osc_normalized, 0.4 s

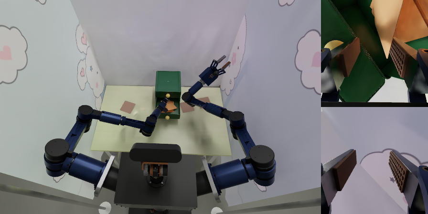R 654 -381 475, 45 -69 57, -20 -70 -69, 46. L 553 -12 153, 79 -21 -58, -39 57 -73, 40. Camera -187 -29 1282, 52 3 -85, 4 -100 -1

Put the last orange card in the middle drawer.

[0.000, 0.000, 0.000, 0.000, 0.000, 0.000, -0.20, -0.016, 0.008, 0.016, -0.004, 0.001, 0.008, -0.19]
